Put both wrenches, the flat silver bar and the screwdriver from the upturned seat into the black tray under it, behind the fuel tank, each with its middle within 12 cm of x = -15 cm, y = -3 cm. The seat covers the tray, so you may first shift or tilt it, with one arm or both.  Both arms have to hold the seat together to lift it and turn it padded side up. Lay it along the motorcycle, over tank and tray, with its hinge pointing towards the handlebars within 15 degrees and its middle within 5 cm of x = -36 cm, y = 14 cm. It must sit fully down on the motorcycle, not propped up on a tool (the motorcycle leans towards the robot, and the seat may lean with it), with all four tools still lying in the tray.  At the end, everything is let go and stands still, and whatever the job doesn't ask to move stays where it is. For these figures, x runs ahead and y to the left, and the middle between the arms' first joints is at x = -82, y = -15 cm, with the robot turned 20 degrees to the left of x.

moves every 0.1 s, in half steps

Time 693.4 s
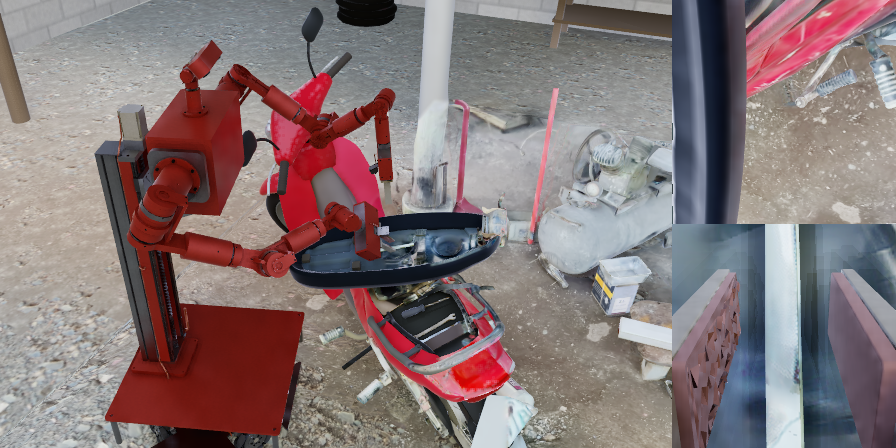C534 R551803672560569540502549413026e459755592 L549778709512599497505502600085e494741740

R516520513
R516520513
R508510508
R503500505500500500490
R500500500500500500490
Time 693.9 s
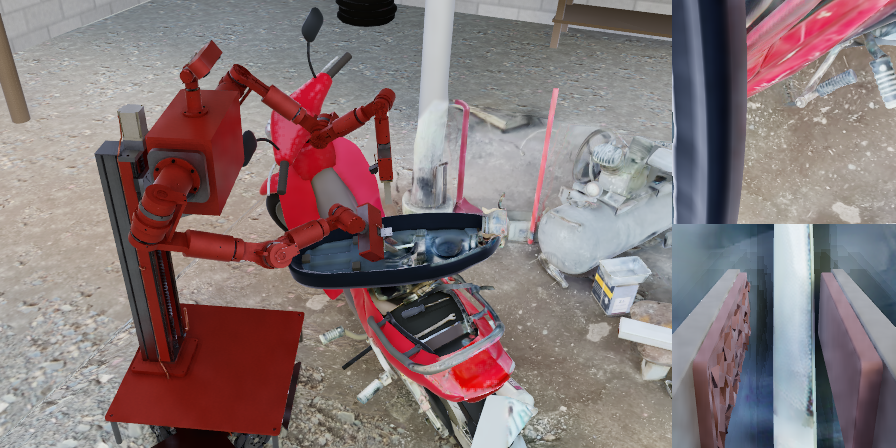C534 R554805674560569540502549413018e460752595 L549778709512599497505502600085e494741740

R500500500
R502506501
hold
R500500500500500500483
R500500500500500500483
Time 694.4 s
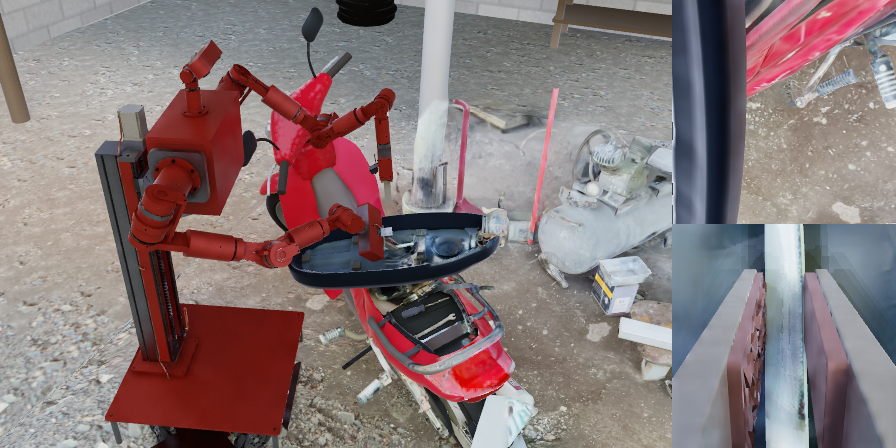C534 R554805675560569540502549413010e460751594 L549778709512599497505502600085e494741740

R500500500500500500490
R500500500500500500490
R500500500500500500490
R497490497
R494478493
R494474491
R494476491
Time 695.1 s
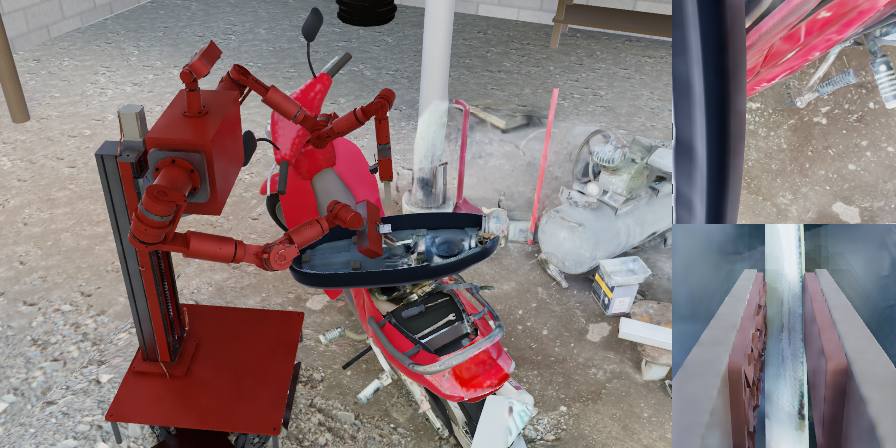C534 R552801674560569540502549413010e460752592 L549778709512599497505502600085e494741740

R494474491
R496474491
R496474491
R496484493
R497486488
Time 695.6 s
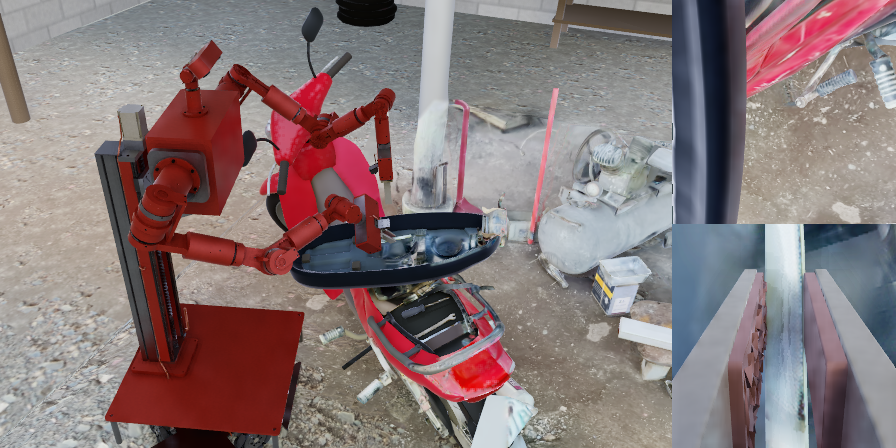C534 R551795671560569540502549413010e461753590 L549778709512599497505502600085e494741740

R498482484
R499480482
R499478482
R499478482
R499478482
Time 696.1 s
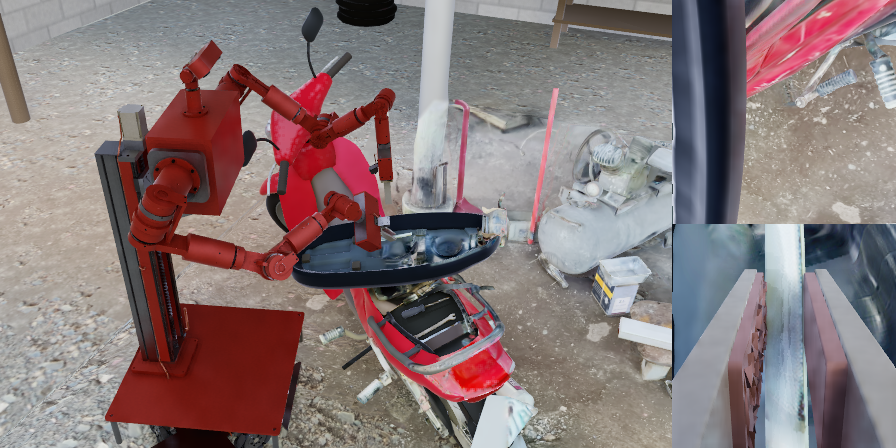C534 R550790667560569540502549413010e462754586 L549778709512599497505502600085e494741740

R499480482
R499482482
R499490490
hold
hold
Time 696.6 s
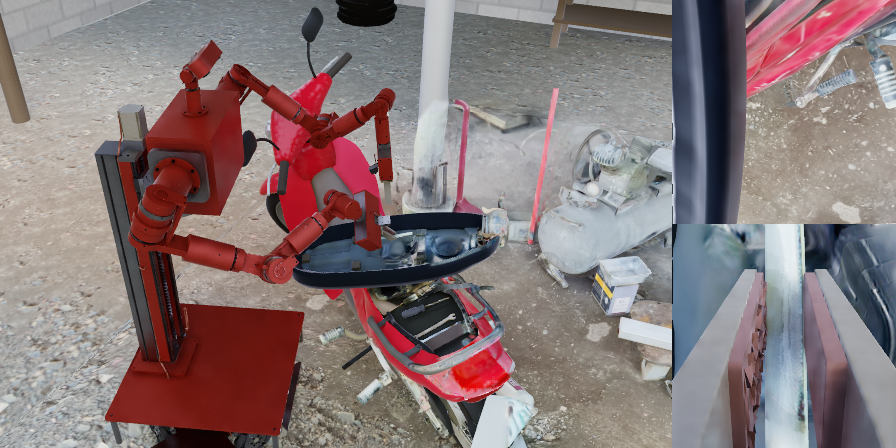C534 R550787664560569540502549413010e463754583 L549778709512599497505502600085e494741740

hold
R499500488496498499490 L500498502502514500500
R500500475493494496490 L500498502504528499500
R501502473491494496490 L500500500504530499500
R501504471491496496490 L500500500504530499500
R499502471491496496490 L500500500504530499500
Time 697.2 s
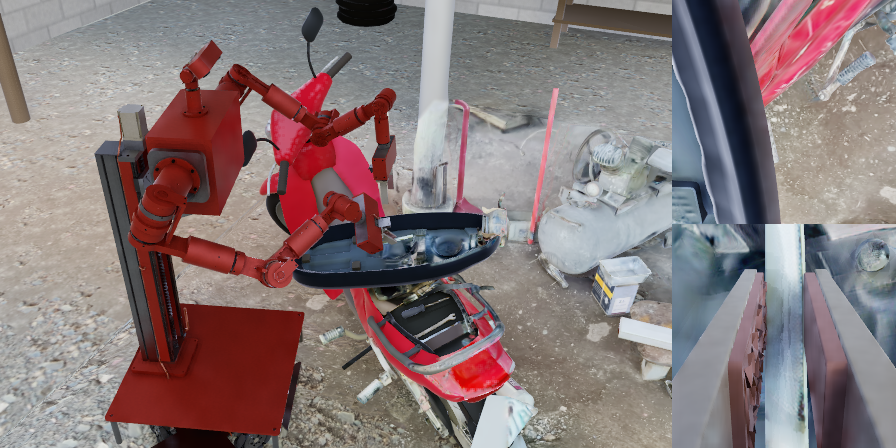C534 R550787658560570538507543410010e463755579 L549778709512599498530499595085e495740742

R499504471491494498490 L500500500504532499500
R501502479495496497490 L500500500502522500500
R501502479495498497490e492510494 L500500500502520500500
R499502473491496498490e492510494 L500500500504528499500
R499504471491496498490 L500500500504530499500
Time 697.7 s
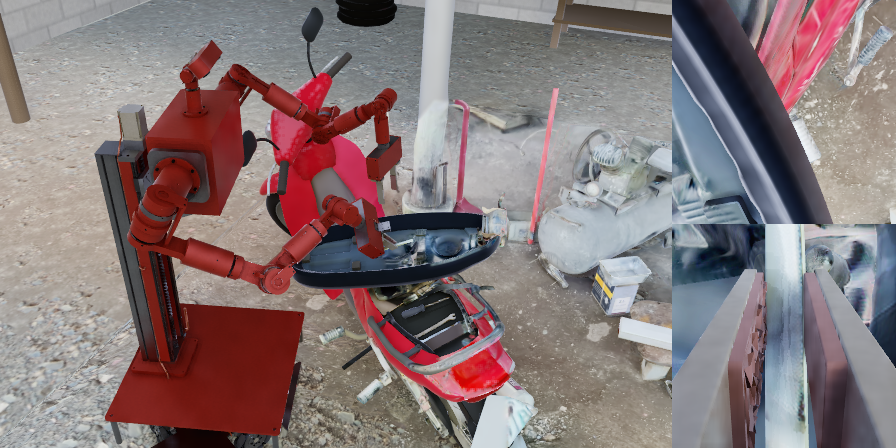C534 R550788651560571535512536407010e462757576 L549778709512599498553496584085e496739745

R499502473493494496490 L500500500504530499500
R499502473491494496490 L500500500504532499500
R501502471491496496490 L500500500502532500500
R501502479495498497490 L500500502502520500500
R503504479495496497490 L500500502504520499500
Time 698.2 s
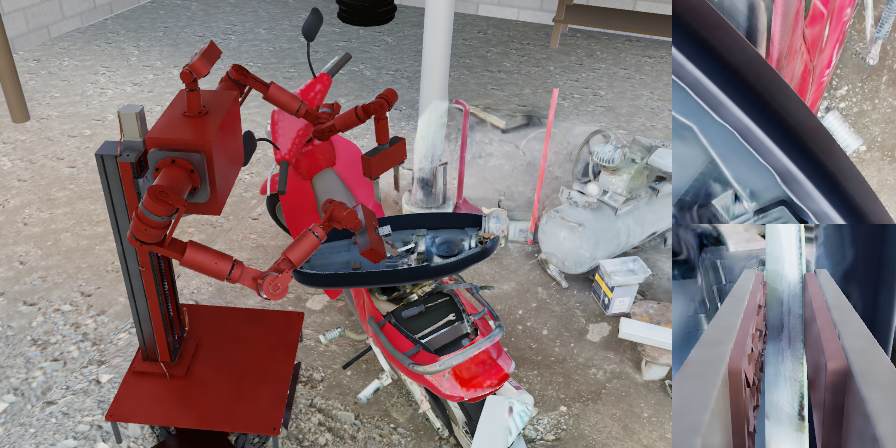C534 R550788644562571533517529406010e462758571 L549778709512599497574493567085e496738747

R504506474491496498490e492510494 L500500500504528499500
R503506472491496498490e491510496 L500500500502530501500
R503506472493496496490 L500500500504530501500
R503506472493496496490 L500500500504530499500e500502498
R505506470491494496490 L500500500504532499500e500502498
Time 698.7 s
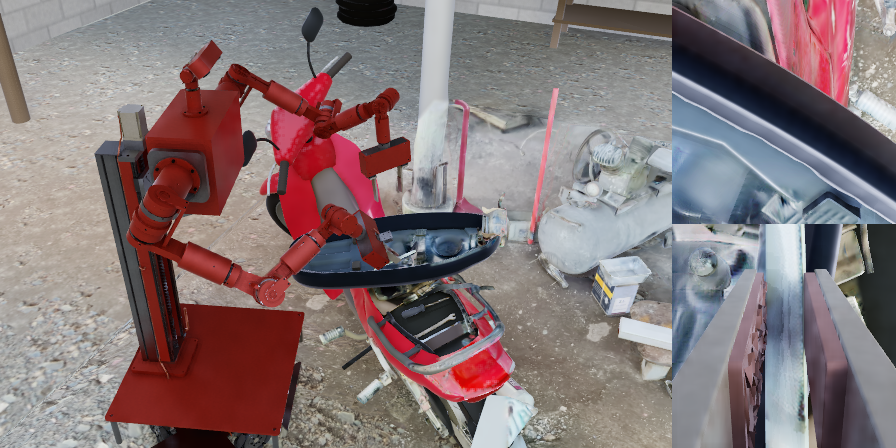C534 R551790637562572530522521405010e461759568 L550778710512599498590490543085e497736749

R505504478493496498490 L500500500502522500500
R507506480495498497490e492508500 L500500500502520500500
R509510479493496498490e490510501 L500500500504526499500
R509512477493496498490 L500500500504528499500
R511512477493496498490 L500500500502528500500
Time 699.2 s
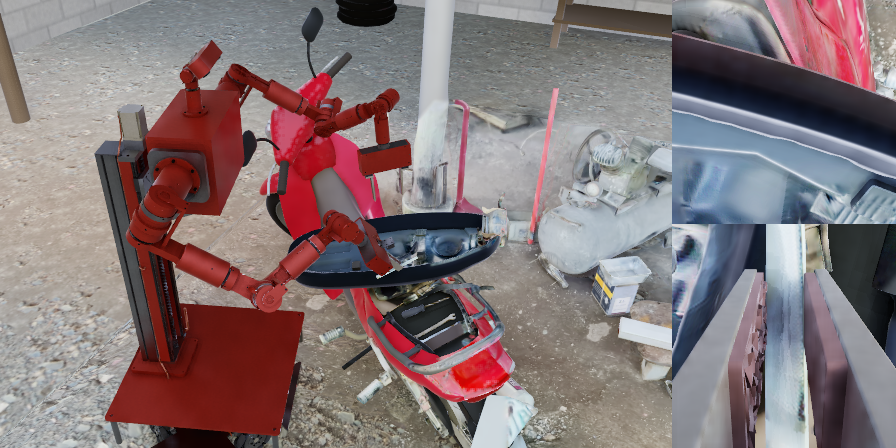C534 R553792631563573528526514405010e460761566 L549778709512599498597489519085e497736750

R511512477493496498490 L500500500502528500500
R511510477493496498490 L500500500504528499500
R512510474493496498490 L500500500504528499500
R507506486e491508504 L500498500502516500500e498504492
R508508490498498499490e490510509 L500500502502514500500e498506490
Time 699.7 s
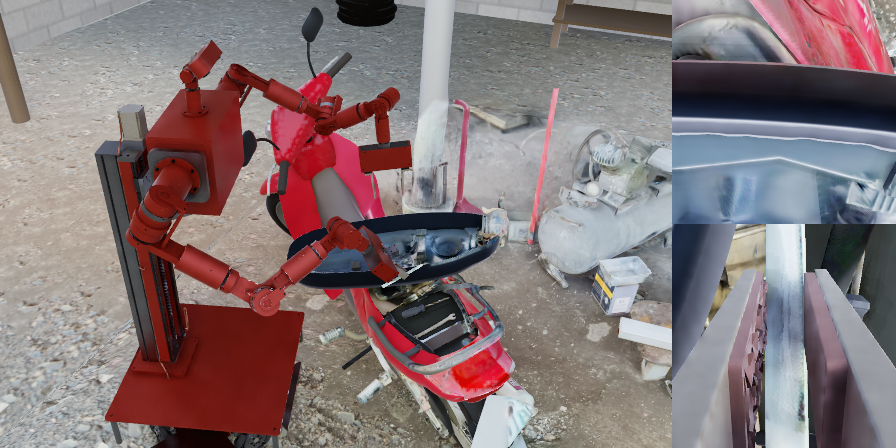C534 R556795626564573526529508405010e459761563 L550778710513599498599487497085e498735751

R513514484495498497490 L500502500502524500500
R515514480495498497490 L500500500504528499500
R516514481495498497490 L500500500504528499500
R516514481495498497490 L500500500504526499500
R516514481493496498490 L500500500504526499500
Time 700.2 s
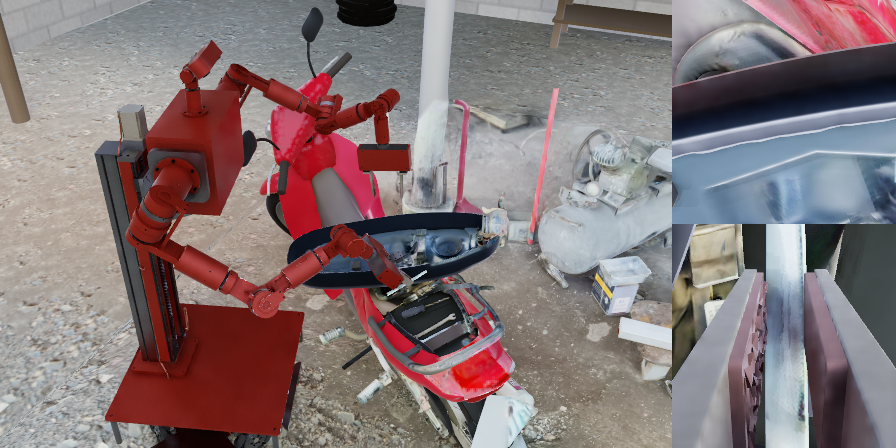C534 R559799621565572524532503405010e459762562 L549778709512599498595488471085e498734752

R515514480494496500490 L500500500502528501500
R509510487e495504505 L500500502502516501500
R510508489498498499490e494508508 L500498500502516500500e498506492
R513514486497498497490 L500500500502526500500e497508495
R516516481495498497490 L500502500504528499500
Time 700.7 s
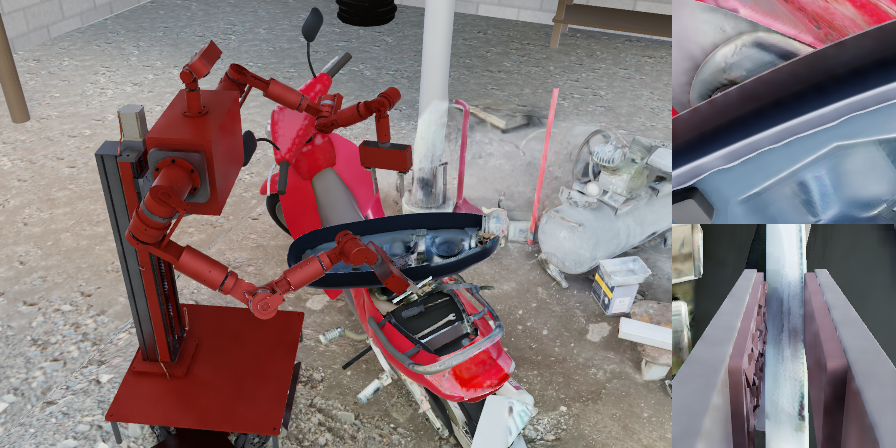C534 R563802617565572523534499406010e459762562 L550778709512599498586488451085e498734752

R516516483495496497490 L500500500504528499500
R516514483495496497490 L500500500502526500500
R514514482496498499490 L500500500502526500500
R516514481496498499490 L500500500504528499500
R510508491 L500500500502516500500
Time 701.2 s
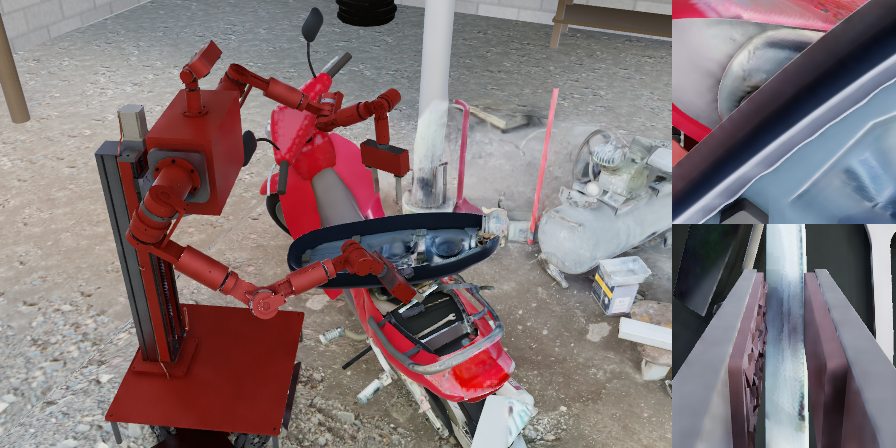C534 R567806613566572522537495407010e459761561 L549778709512599498571490430085e498733753

R509512496e497504513 L500500500502516500500e498506492
R513518495498498499490e498502517 L500500500504526499500e498506492
R515522494 L500502500504530499500
R517522496498500499490 L500500500504530499500
R515524494 L500500500504528499500
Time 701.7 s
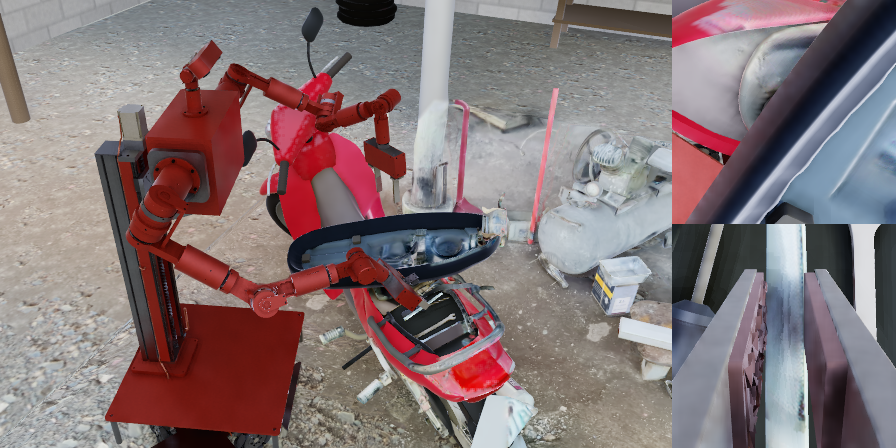C534 R571811610566572520537492407010e460761563 L549778709512599498551492415085e498733753

R515520496498498499490 L500500500504528501500
R514518497 L500500500502524500500
R513518501 L500500500502528500500e497508497
R513522503 L500500502504536499500e499506494
R514522505 L498500500504536499500
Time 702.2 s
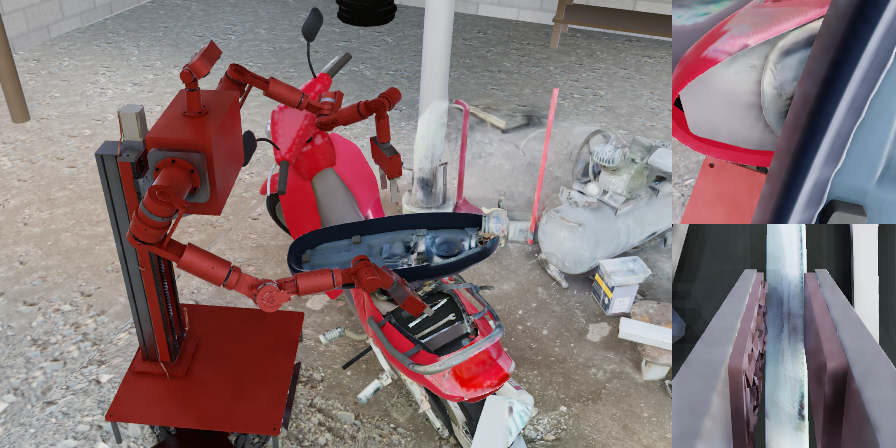C534 R574817610566572520538491408010e462759566 L550778709513599498524495403085e499732754

R516522504 L500500500504536499500
R516522504 L500500500504536499500
R511514503 L500500500504526499500
R505504503500500500514 L500500500502510500500
R500500502500500500514
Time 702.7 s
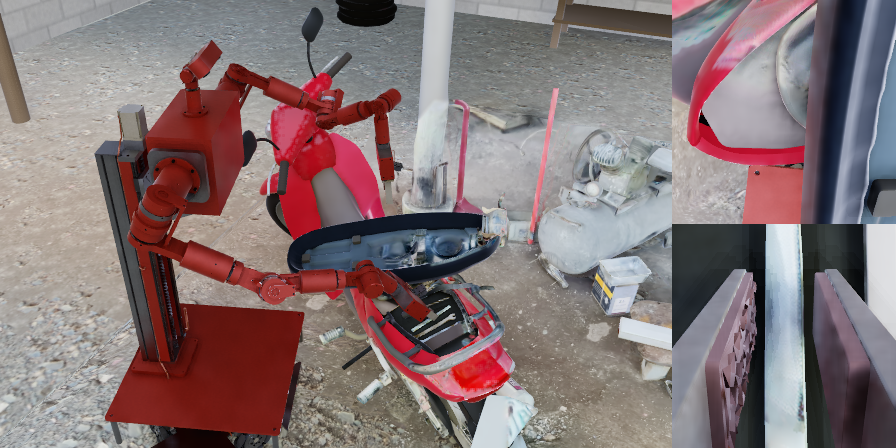C534 R577821611566572520538491408020e463756569 L549778709513599498502498400085e499732755

R500500500500500500507
hold
hold
hold
R496490499
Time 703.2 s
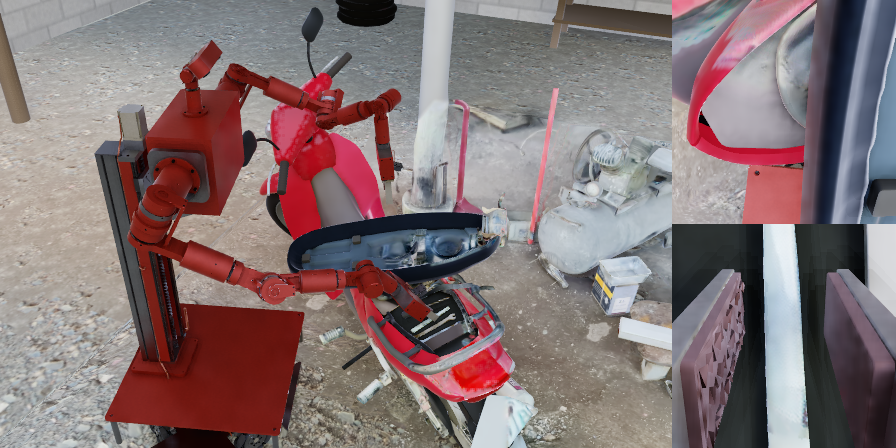C534 R577820611566572520538491408023e463757569 L549778709513599498502497400085e499732755

R491478498
R491474496e486514495 Le497510488
R488476495e487514497 Le497510488
R489476497
R491476496
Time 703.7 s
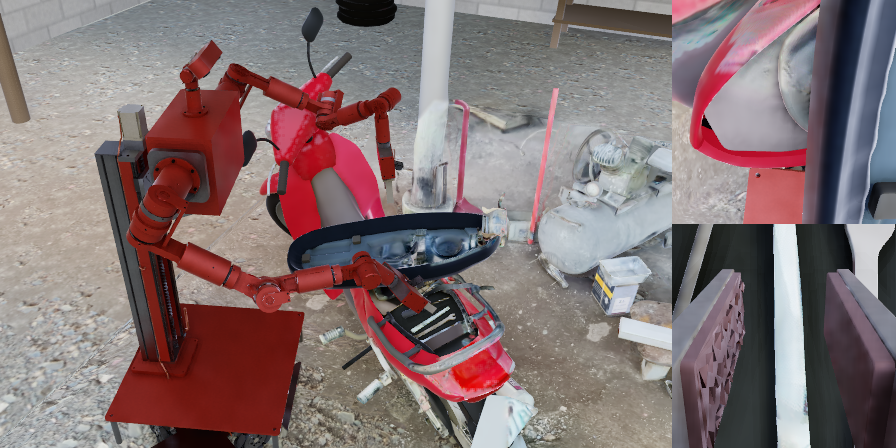C534 R574813611567572521538491408023e461759567 L550778709513599498502498400085e499732754

R491480496
R491482496
R493482496
R493482498
R493484498
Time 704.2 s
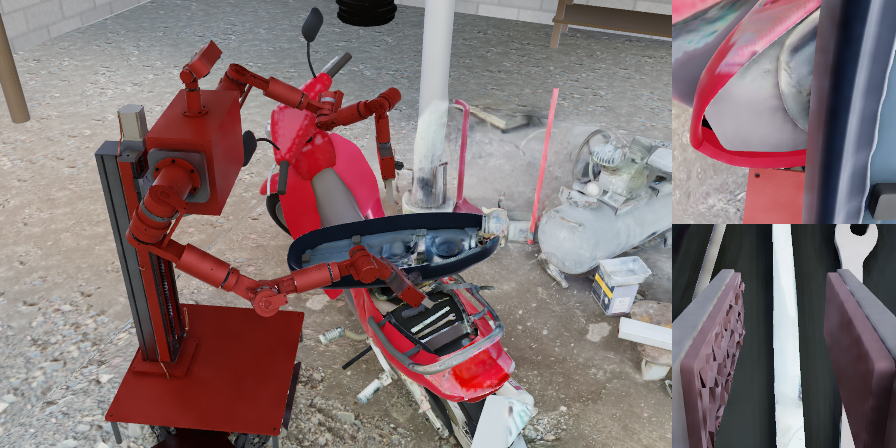C534 R572808610567572521538491408023e460760565 L550778709513599498502497400085e499732754

R495486497
R495488497e494506508
R496488499e492506508
R494492501
R496490499 Le498506490
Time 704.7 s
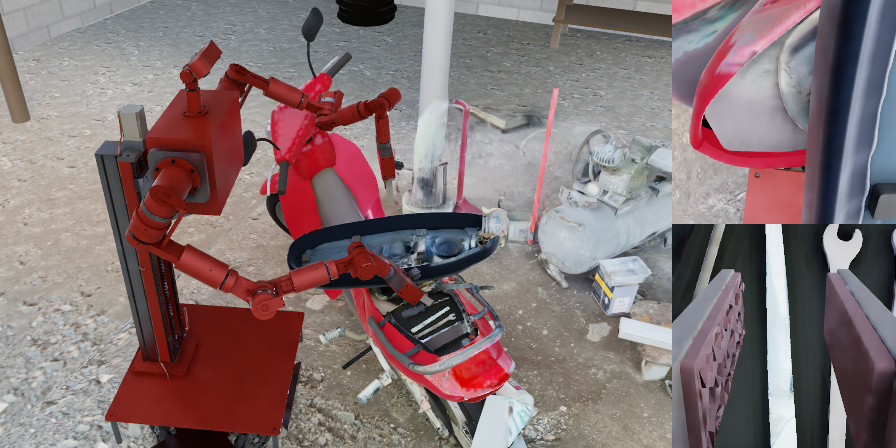C534 R571805610567572521538491408023e459761565 L550778709513599498502497400085e499732754

R498492499 Le498506490
R498492499
R498494499
R498494499
R498494499
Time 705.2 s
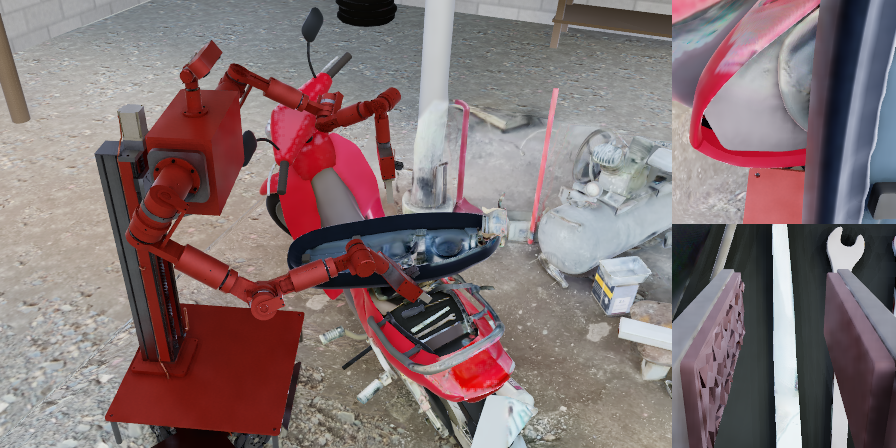C534 R570803610567572521539491408023e459761565 L550778709513599498502497400085e498733753

R498494499
R498496499
R500496498e494504510
R500496498e494504510
R498498499
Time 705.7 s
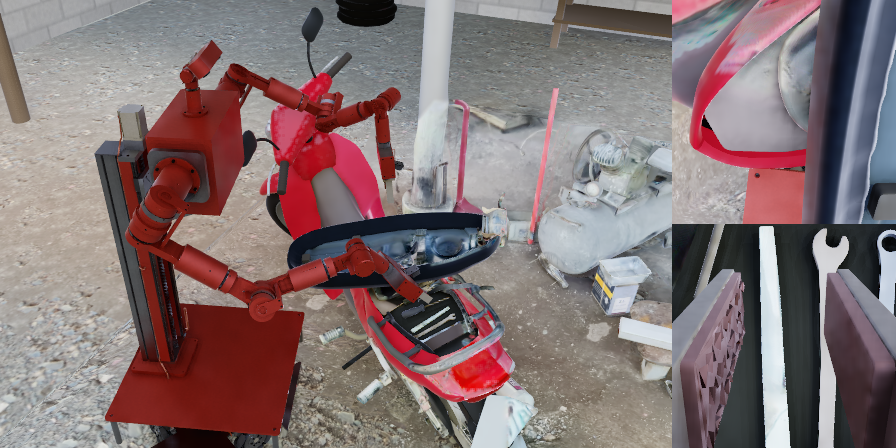C534 R570801608567572520538491408023e459761566 L550778709513599498502497400085e498733753

R498496500
R498496499
R498496500
R498496500
R498496499
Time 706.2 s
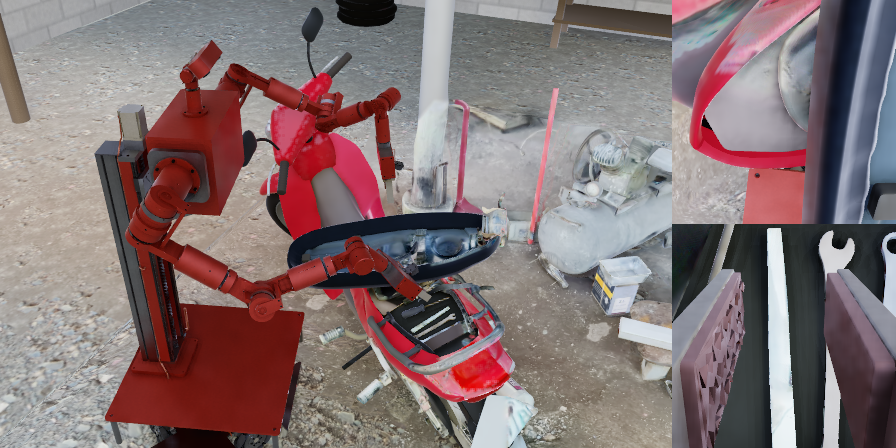C534 R569800609567572521538491408023e458762566 L550778709513599498502497400085e498733753

R498496499
hold
hold
hold
hold
R491502504506500500540 L499496490501500498500
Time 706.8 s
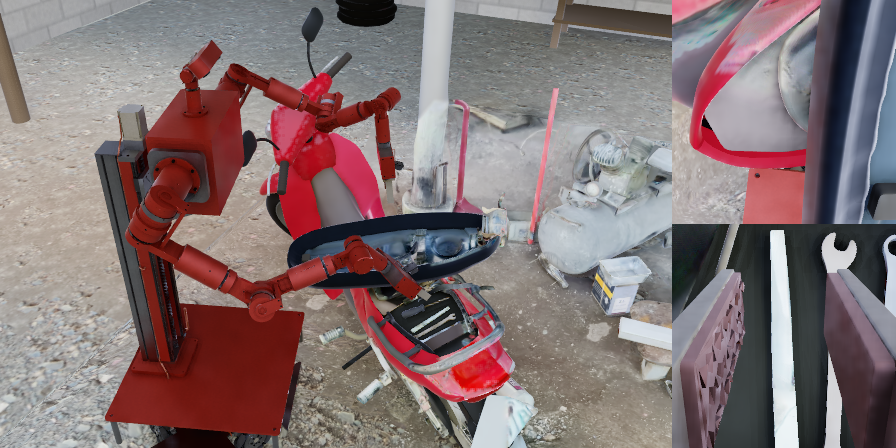C534 R569800610567571521538492408031e458762566 L550778709513599498502498400085e498733753

R480504511511502503540 L498494478500500494500
R476504512514504505540 L497494472500500494500
R477504514514502505522 L497492474500500494500
R481504513511502503506 L498494478500500494500
R480504511511502503500 L498494476500500494500
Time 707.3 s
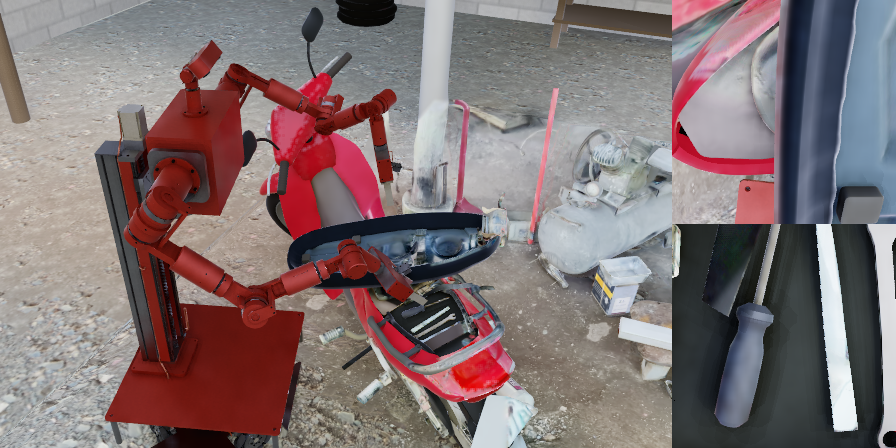C534 R563801613565571528536504407081e454766565 L549776702519598499502498400085e498734749

R478504512514502505500 L497492474500502494500
R476504512514504505500 L497492474502502493500
R477504514514504505500 L497494474502500493500e493510471
R482504511511502503500 L498494478500500494500e492512475
R480502511511502503500 L498494478500500494500
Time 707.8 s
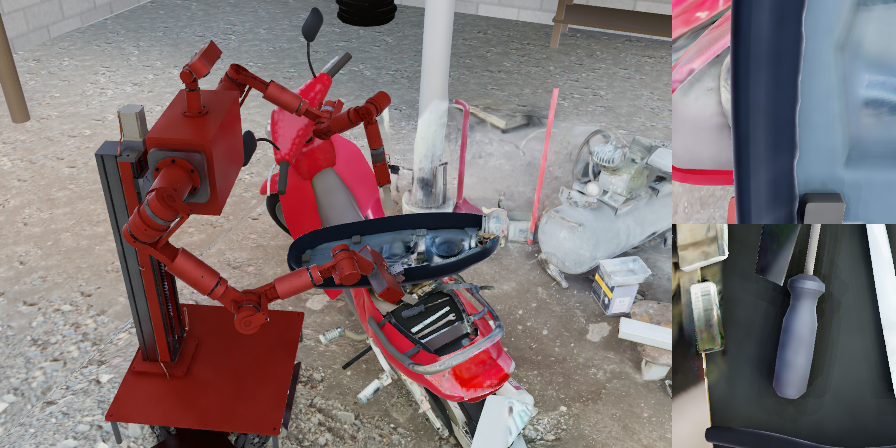C534 R557802616563570535533516407081e449769565 L549774695525597500501499400085e497735743

R478502512514502505500 L498494476500502494500
R477504514516502506500 L497494472500502494500
R477504514516502504500 L497494474500500494500
R482504511511502503500 L499494480500500494500
R482504509511502503500 L499494480500500494500e492508477
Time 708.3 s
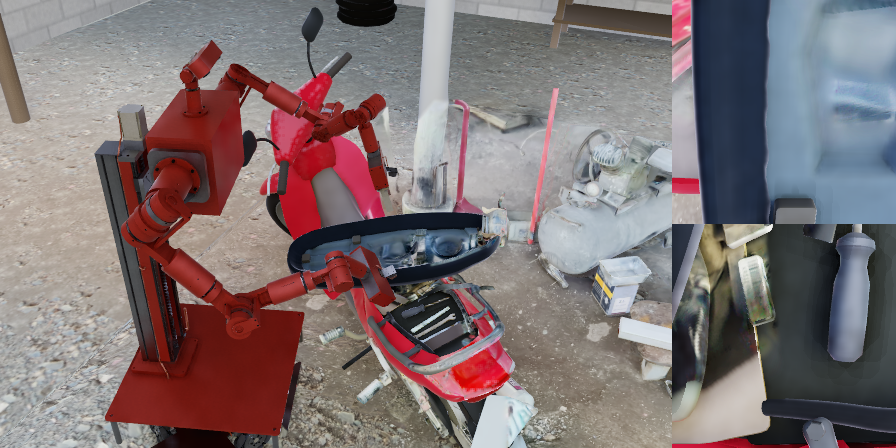C534 R552803620560568542531529409081e445772565 L548772689531595500501500400085e496735739

R478502512514502505500 L498494476500500494500e491508471
R477504514514504505500 L497494472500502494500
R477502514514504505500 L497492472500502494500
R482504511511502503500 L497494480500500494500
R482502511511502503500 L498494478500500494500
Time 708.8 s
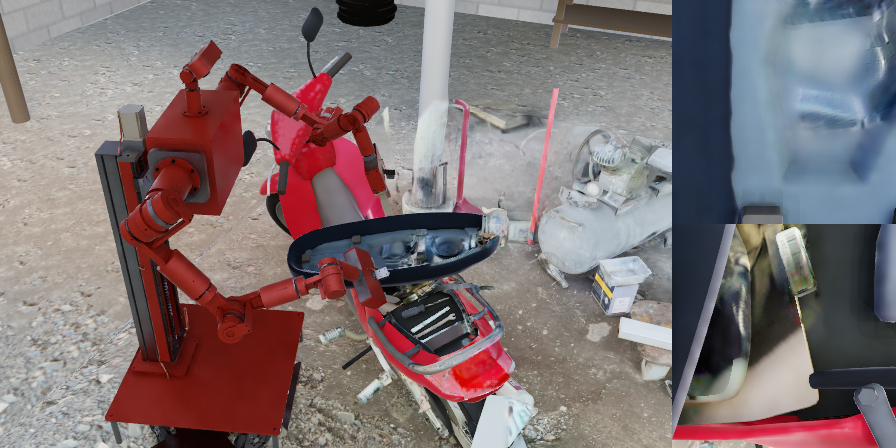C534 R546804622559565548527541413081e439775566 L547771683536593500500500400085e494736733

R479502514514502505500 L497494474500500494500
R477504514516502504500 L497492472502500493500
R476504512516504504500 L497492474502502493500
R482502509511502503500 L499494480500502494500
R482502511511502503500 L499494480500500494500
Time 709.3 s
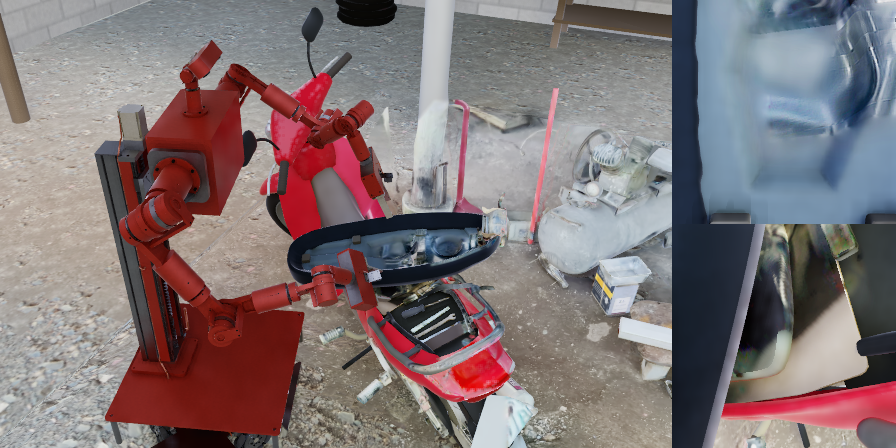C534 R540804625558561555523552418081e434778567 L546770676541591501499502400085e493735729

R479502514514502505500 L498494476500500494500
R475504515514502505500 L497492472500500494500
R477504514514504505500 L497492474500500494500
R482504511511502503500 L499494480500502494500
R482502509511502503500 L499496480500502494500
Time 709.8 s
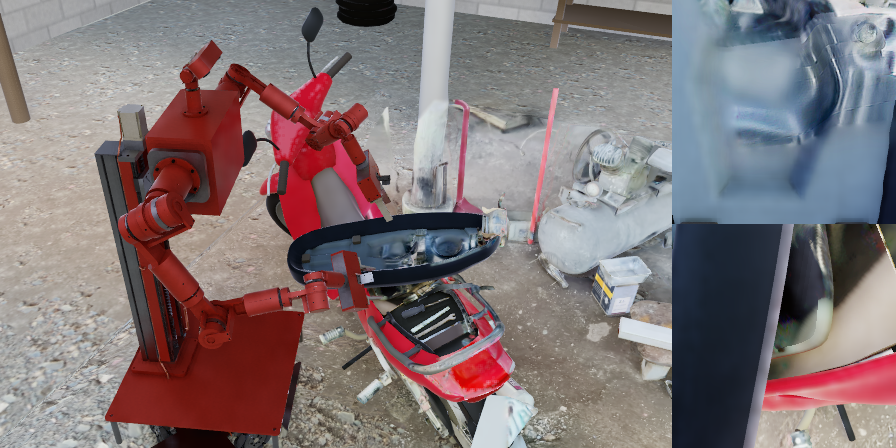C534 R535805629557556560519562424081e428780568 L546768670547588501498502400085e492734724

R480502511511502503500 L498494478500500494500
R480502511511502503500 L498494478500500494500
R484500510511502503500 L498494478
R484502510511502503500 L497494480501500496500
R485502508509502504500 L498494484
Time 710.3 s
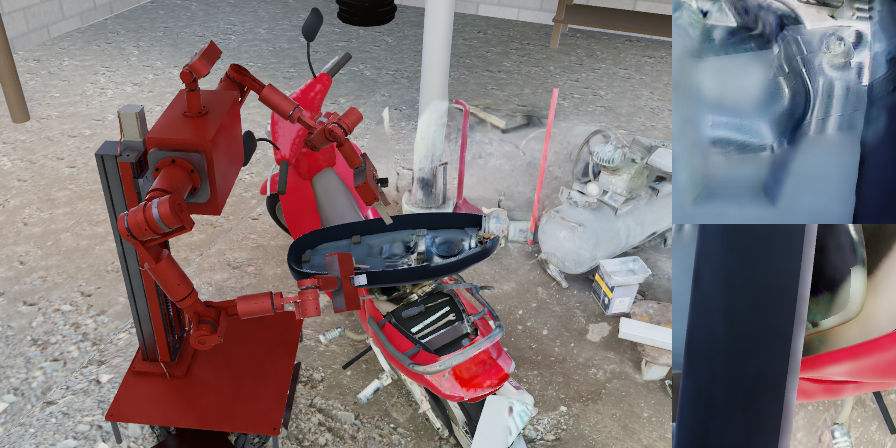C534 R530806631556552565515571431081e423782569 L545766664551586502498503400085e491733720

R491502504 L499498490501500498500
R500502506 L500498492501500496500
R501504510502500501500 L499496488
R501504510504502501500 L499496488499500496500
R500504508 L499498490
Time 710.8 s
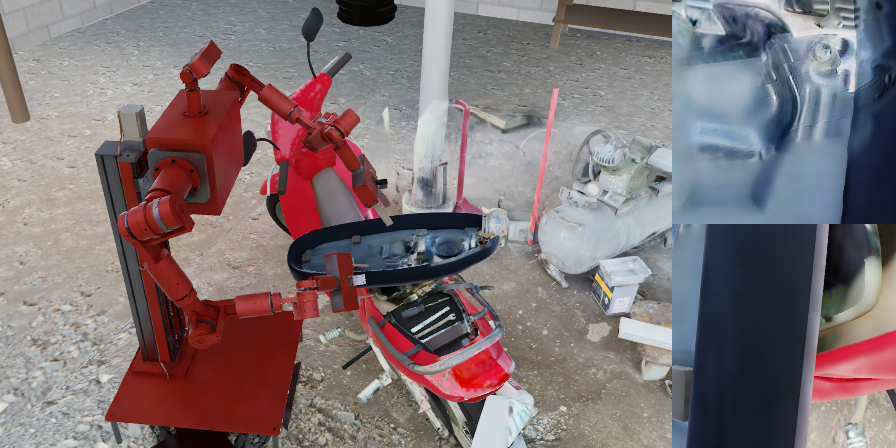C534 R530806633557550566514573433081e421782571 L545765662554584502499503400085e490733718

R500504508 L499498490
R502504508502500500500 L499498490501502498500
R501504506 L498498492
R500502506502500501500 L499498494
R500502506 L500498494500500498500
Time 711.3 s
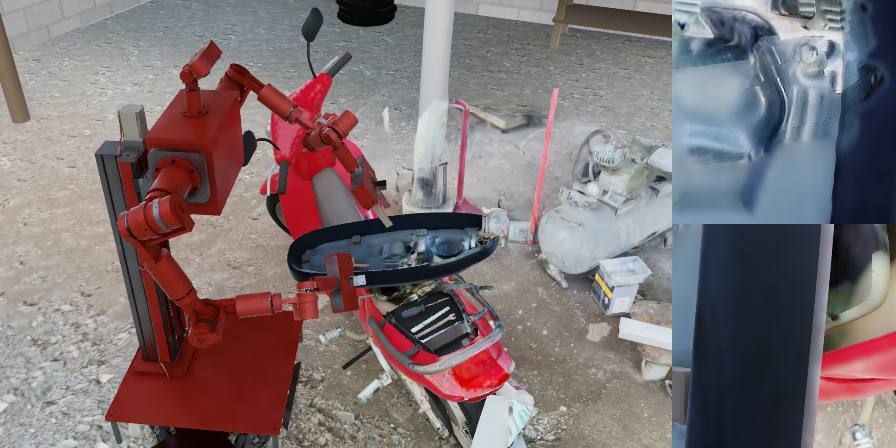C534 R530807635556549566513574434081e421782572 L545765659555584502498504400085e489732716

R501502506 L500498494
R501502504502500500500 L499498494
R501502504 L499498496500500498500
R501500504 L501498496
R499502504502500500500 L501500496
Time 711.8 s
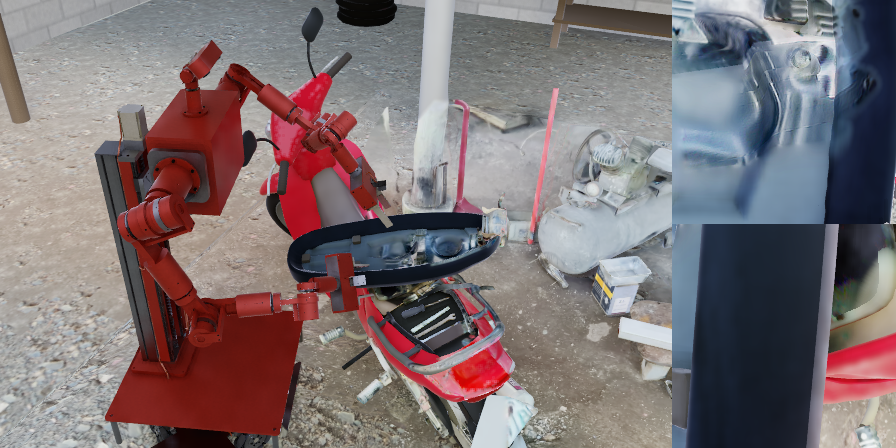C534 R530808636557548567513575435081e421782572 L545765658556583501497503400085e489732716

L499500494501500498500
R501502504 L499498496
R501500504502500501500 L499498496
R501502504 L501498496
R501502504 L500498494
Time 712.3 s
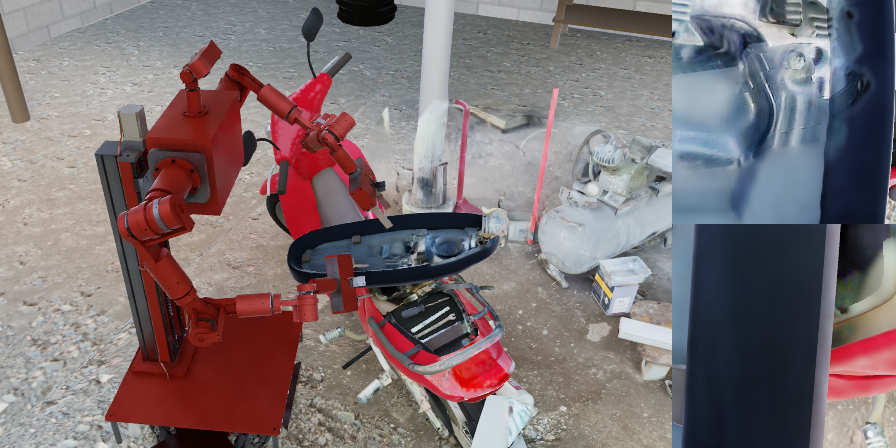C534 R530809637556548568512576436081e421782573 L545764657557582502497504400085e488731714

R499500504 L499500494500500498500
R501500504 L499500496
hold
hold
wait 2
R506506509
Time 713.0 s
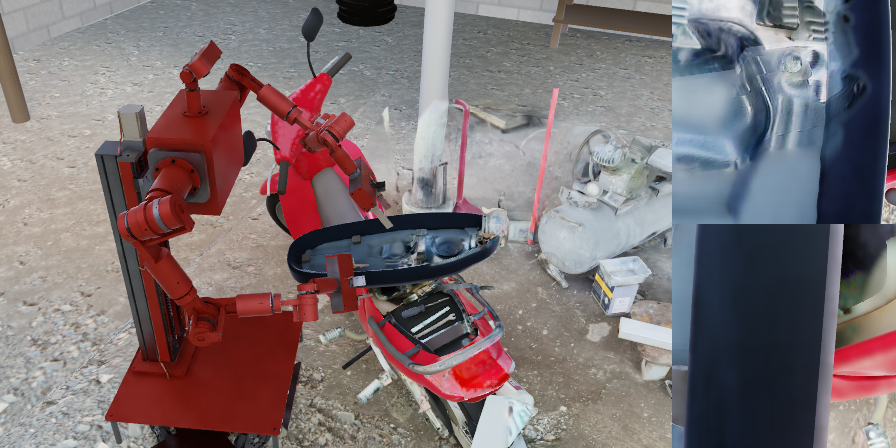C534 R530809638556548568512576436081e421782573 L545764656557582502498504400085e488731714

R512510515
R515510517
R512510515
R510508516
R510508514
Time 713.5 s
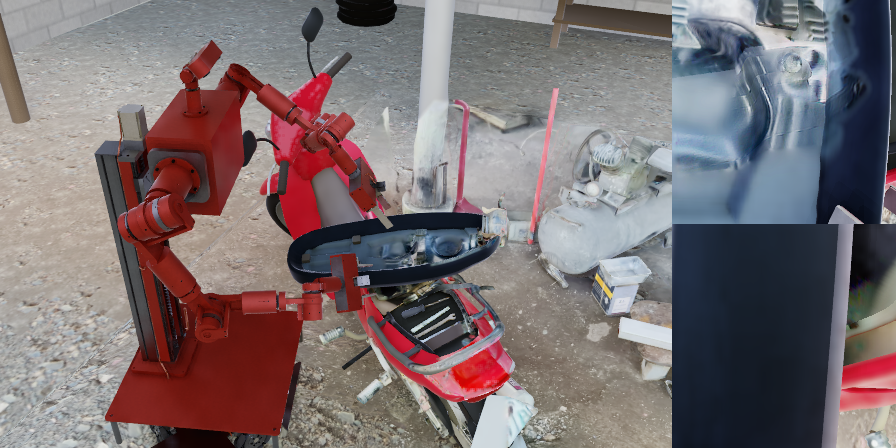C534 R533812642556548567512576436081e424780576 L545764656557582502498504400085e488731714

R509506510 L500500500
R508504508
R506504509e508500490 L500500500
R506506509e507500488 L500500502
R508506506
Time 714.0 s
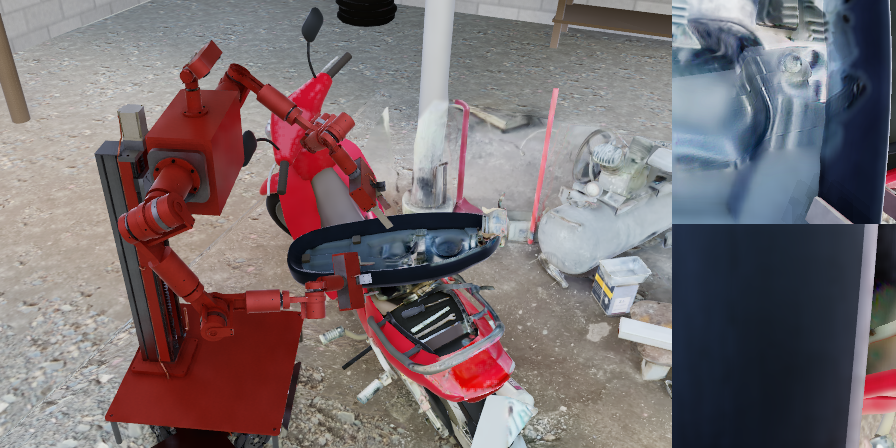C534 R535813645556548568512576436081e426780576 L545764656557582502498504400085e488731714

R505504505
R506504507
R504504507
R503502505
R503502503
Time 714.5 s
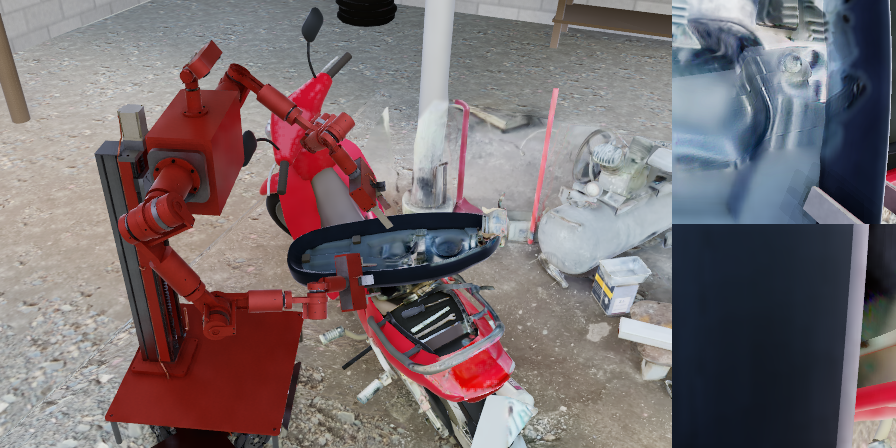C534 R537814645556548568512576436081e428779576 L545764656557582502498504400085e488731714

R503502503
R503502503e505500488
R503502503e505500486
R503502505
R503502503
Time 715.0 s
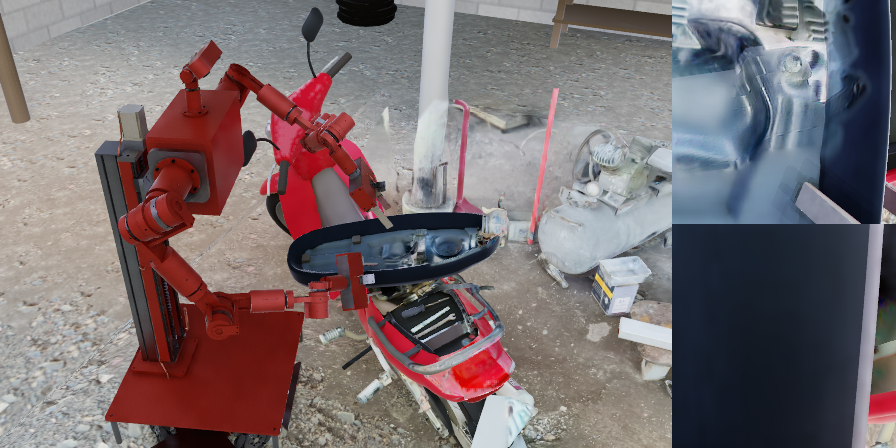C534 R537815647556548568512576436081e429779575 L545764656557582502498504400085e488731714

R503502503
R503502503
R503502503
R503502503
R503502503
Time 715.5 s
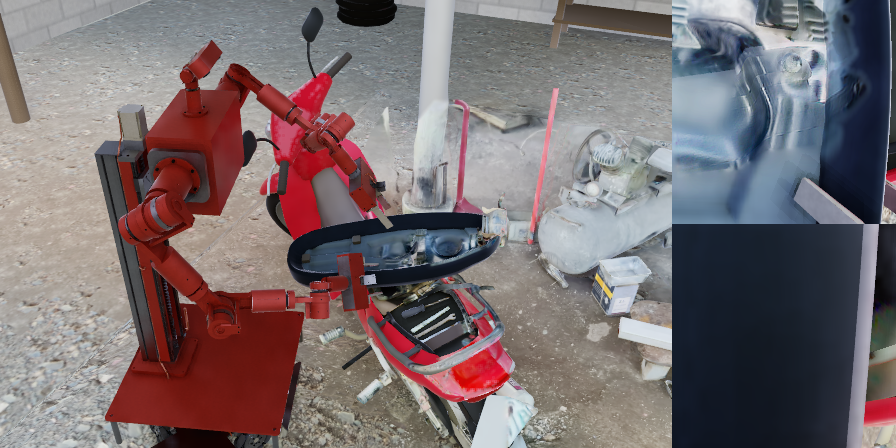C534 R538816647556548568512576436081e430779575 L545764656557582502498504400085e488731714

R503504503e503500489
R501502504e505500486
R499500502502502500460
R500500500502502500460
R500500500500500500460
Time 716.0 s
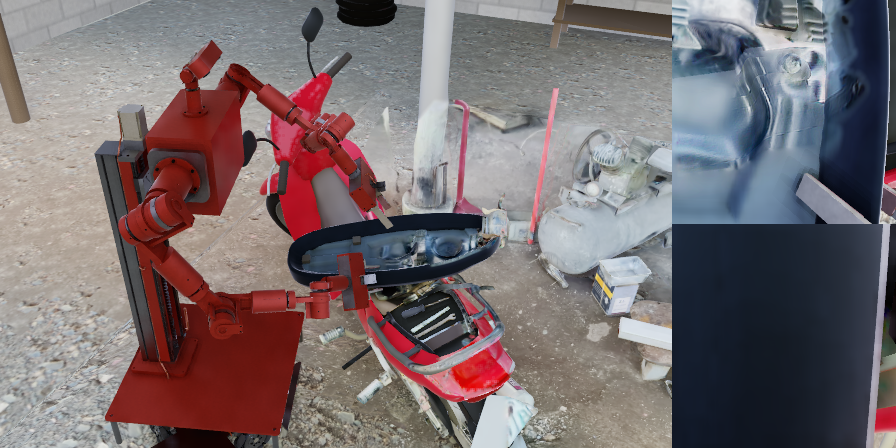C534 R539816648557547567512576437063e431779574 L545764656557582502498504400085e488731714

R500500500500500500460
R500500500500500502460
R500500500500500500460
hold
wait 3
R497490503492502500490
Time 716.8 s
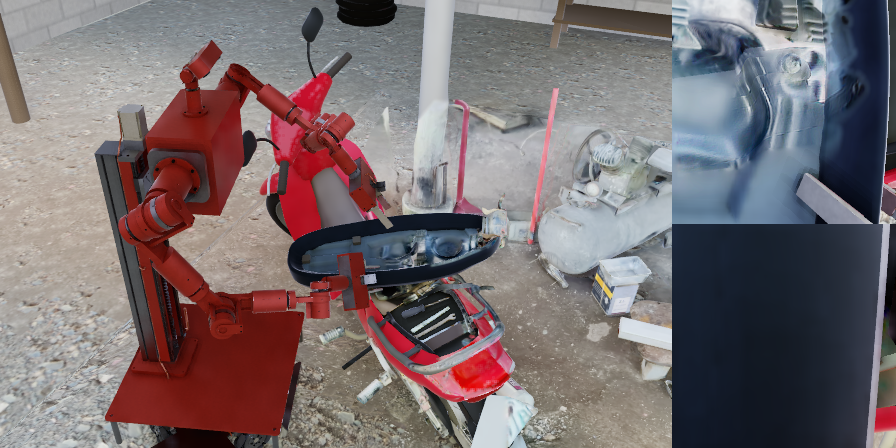C534 R539815648557548567511576436062e431779574 L545764656557582502498504400085e488731714

R495480505486504502490
R493474506484504500460
R495484503487502499460
R495482505487500497460
R494478510483500498490
